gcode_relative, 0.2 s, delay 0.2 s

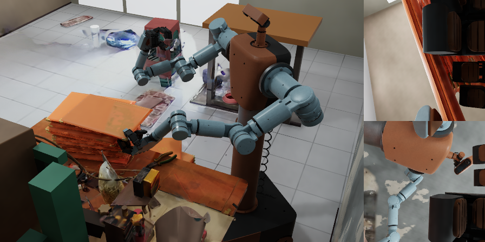R 317 -378 380, -41 87 -28, -11 -35 -93, 54, tips -74 -70 111, -84 -133 118, -63 -148 116, -14 -81 62, 5 -92 53. L 672 91 216, 39 -74 54, 21 -50 -84, 26, tips -72 80 103, -74 121 111, -47 119 105, -12 81 59, 8 92 53. Camera 910 1474 1221, -28 -78 -56, -94 34 0

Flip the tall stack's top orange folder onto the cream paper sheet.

T1 G91 G1 X0.0 Y0.0 Z0.0 A0.0 B0.0 C0.0 S54.8
T2 G91 G1 X-0.1 Y0.0 Z10.7 A-0.6 B-0.6 C0.0 S0.0
